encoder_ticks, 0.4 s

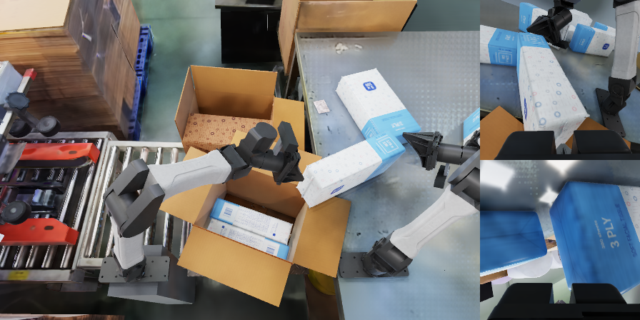R joints -47 122 91 -83 -60 80, 359 -485 478, 49 74 -45, -72 64 28, 0. L joints -55 110 79 5 35 -4, 217 -134 472, -4 -93 -37, -95 -8 31, 0. Camera -122 46 1212, 48 -1 -88, -2 -100 0
1517,3440,3083,1101,1364,2963,0,1422,3300,2945,2102,2442,2007,0

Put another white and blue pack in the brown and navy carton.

1534,3442,3034,1175,1361,2968,0,1419,3329,2929,2154,2437,1998,0
